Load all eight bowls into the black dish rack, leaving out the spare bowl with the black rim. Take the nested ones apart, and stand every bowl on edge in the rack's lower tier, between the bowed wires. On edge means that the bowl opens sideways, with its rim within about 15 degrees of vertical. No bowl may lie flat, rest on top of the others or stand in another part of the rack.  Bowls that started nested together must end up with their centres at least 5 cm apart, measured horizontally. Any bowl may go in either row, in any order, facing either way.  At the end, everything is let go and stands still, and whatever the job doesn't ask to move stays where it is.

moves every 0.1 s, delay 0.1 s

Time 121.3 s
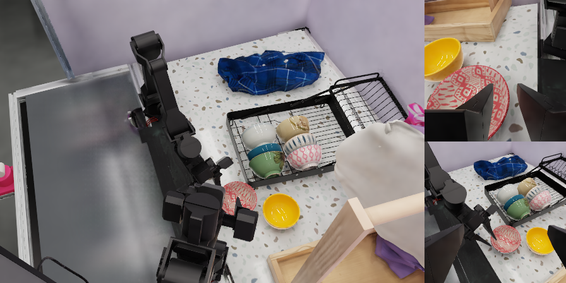C556 R506680335525549583596499471083 L508747361554552434416522450023

hold
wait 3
L503502495
L506504490
L508505488
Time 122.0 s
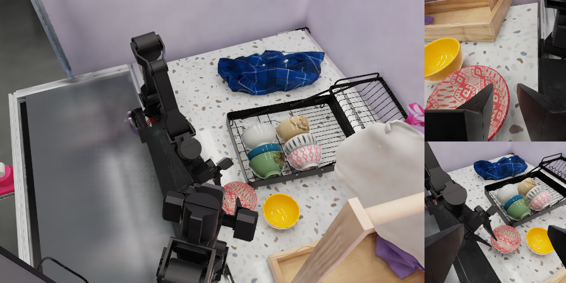C556 R506680335525549583596499471083 L508748360554552434417523450023

L506504490
L505505491
L506505490
L506508492
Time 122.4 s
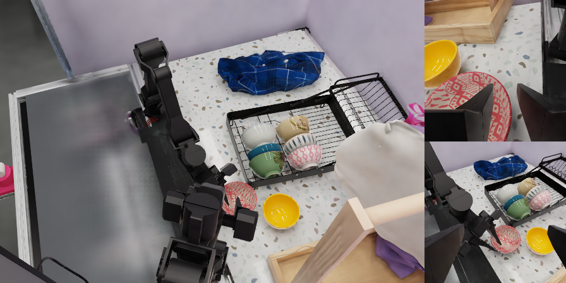C556 R506680335525549583596499471083 L511750356554552434417523449023

L505510494
L504513498
L503513500
L503511501
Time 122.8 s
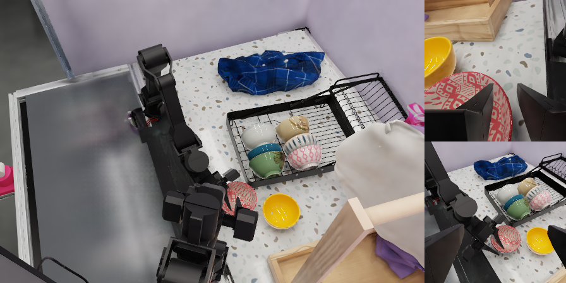C556 R506680335525549583596499471083 L513754354554552434417523450023

L501509501
L501505500500500500477
L500502500500500500477
L499500500500501500491
